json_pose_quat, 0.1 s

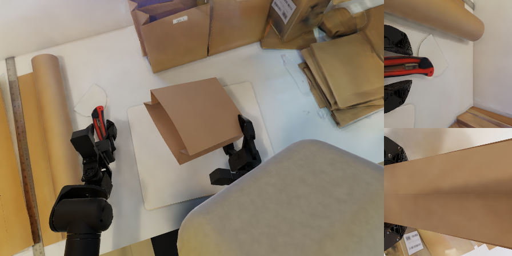R 356 -142 79, 96 -12 -27, 16 -56 81, 69. L 486 272 52, 84 -3 -54, -4 -100 0, 43. Camera 155 58 909, 26 -8 -96, -30 -95 0
{"right": {"position": [0.356, -0.142, 0.079], "rotation": [0.323, 0.720, 0.338, 0.513], "gripper": 0.069}, "left": {"position": [0.486, 0.272, 0.052], "rotation": [0.010, 0.876, -0.015, 0.482], "gripper": 0.043}}

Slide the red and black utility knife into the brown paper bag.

{"right": {"rotation": [0.323, 0.720, 0.339, 0.513], "gripper": 0.027}, "left": {"position": [0.487, 0.275, 0.057], "rotation": [0.008, 0.876, -0.014, 0.483], "gripper": 0.000}}
